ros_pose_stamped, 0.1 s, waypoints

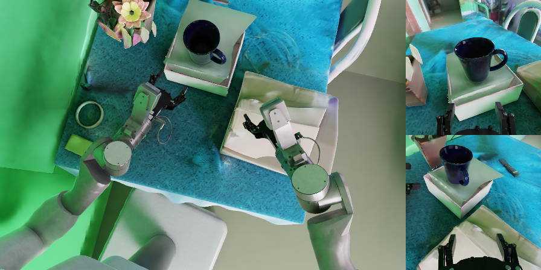R 543 -121 192, 57 55 -61, 75 -65 12, 70. L 531 128 152, 93 -10 -35, -14 -98 -10, 70. Camera 304 -74 968, 16 8 -98, 41 -91 -1
right_pose: {position: {x: 0.5427, y: -0.1207, z: 0.1917}, orientation: {x: -0.804, y: -0.396, z: -0.422, w: 0.134}}
right_gripper: {position: 0.0702}
left_pose: {position: {x: 0.5307, y: 0.1278, z: 0.1524}, orientation: {x: -0.817, y: 0.088, z: -0.570, w: 0.001}}
left_gripper: {position: 0.0702}

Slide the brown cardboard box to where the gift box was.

right_pose: {position: {x: 0.5498, y: -0.1658, z: 0.1911}, orientation: {x: -0.796, y: -0.419, z: -0.420, w: 0.119}}
left_pose: {position: {x: 0.5320, y: 0.1120, z: 0.1382}, orientation: {x: -0.821, y: 0.109, z: -0.561, w: 0.011}}
